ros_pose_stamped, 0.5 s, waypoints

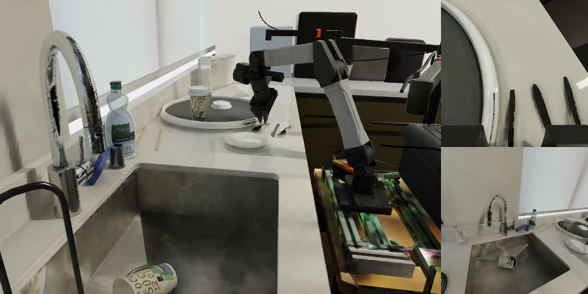R 319 -281 31, -22 -55 -81, -91 41 -3, 18. Camera 280 972 403, 15 -92 -36, -99 -16 1
pose: {position: {x: 0.3186, y: -0.2812, z: 0.0311}, orientation: {x: 0.510, y: -0.802, z: 0.179, w: 0.252}}
gripper: {position: 0.0181}

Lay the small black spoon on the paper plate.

pose: {position: {x: 0.3243, y: -0.2816, z: 0.0370}, orientation: {x: 0.507, y: -0.806, z: 0.203, w: 0.228}}
gripper: {position: 0.0184}
